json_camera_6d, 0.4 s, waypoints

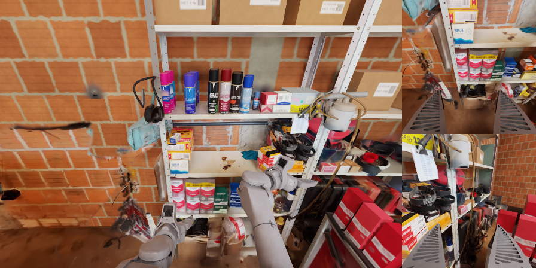R 450 180 731, 85 2 53, 48 40 -78, 119. L -104 355 686, 0 20 98, 100 2 0, 119. Base. Camera 685, 0 -89 -45
{"right": {"position": [0.450, 0.180, 0.731], "rotation": [0.229, -0.918, -0.324, 0.481, 0.396, -0.783], "gripper": 0.119}, "left": {"position": [-0.104, 0.355, 0.686], "rotation": [0.015, -0.979, 0.204, 1.000, 0.015, -0.003], "gripper": 0.119}, "base": [0.000, 0.000, 0.000]}

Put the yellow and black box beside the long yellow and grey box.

{"right": {"position": [0.450, 0.180, 0.731], "rotation": [0.229, -0.918, -0.322, 0.482, 0.395, -0.782], "gripper": 0.119}, "left": {"position": [-0.104, 0.355, 0.686], "rotation": [0.015, -0.979, 0.204, 1.000, 0.015, -0.003], "gripper": 0.119}, "base": [0.016, 0.012, 0.000]}
